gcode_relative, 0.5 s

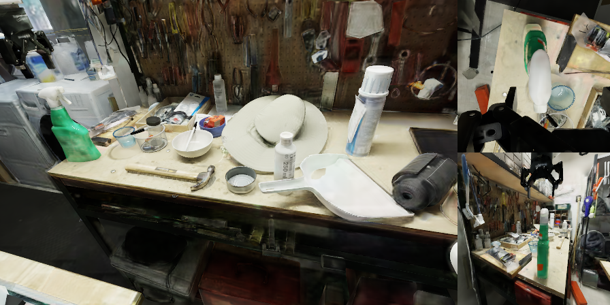R 474 126 302, 2 1 -100, 97 24 3, 88. Camera -18 -612 441, 78 28 -57, 28 -96 -8

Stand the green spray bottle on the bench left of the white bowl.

G91 G1 X-0.4 Y0.0 Z0.6 A0.0 B0.3 C0.4 S87.8
